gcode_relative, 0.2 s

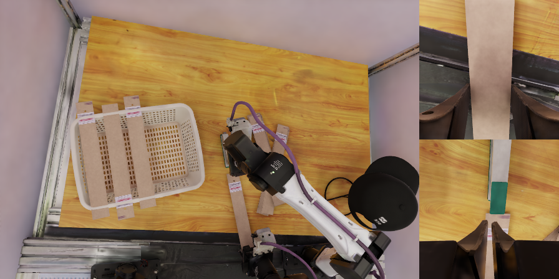R 326 -20 91, 27 7 -96, 20 -98 -1, 4. L 41 -81 31, 48 8 -88, 14 -99 -2, 43. Camera 302 198 827, 13 -19 -97, -2 -98 19

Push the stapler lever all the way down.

T1 G91 G1 X7.7 Y1.6 Z-0.6 A0.0 B0.0 C0.0 S4.3
T2 G91 G1 X4.5 Y0.4 Z-0.3 A0.0 B0.0 C0.0 S0.4
